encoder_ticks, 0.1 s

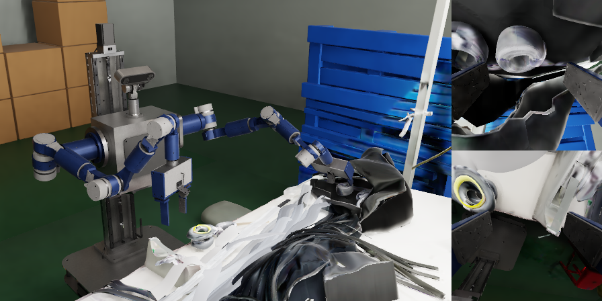R joints -16 103 80 -66 9 140 4, 512 -151 170, 0 -1 -100, 32 -95 1, 86. L joints -22 69 55 -49 -95 92 64, 597 635 89, -12 72 -68, -99 -17 0, 86. Torso joints 277. Base. Camera 1603 -918 869, -70 63 -34, 67 74 0
1871,3218,2953,1299,2155,3641,2089,86,1803,2835,2676,1488,970,3092,2772,86,277,0,0,2048

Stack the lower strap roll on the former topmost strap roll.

1871,3218,2953,1299,2155,3641,2089,86,1812,2826,2680,1487,975,3079,2770,86,277,0,0,2048
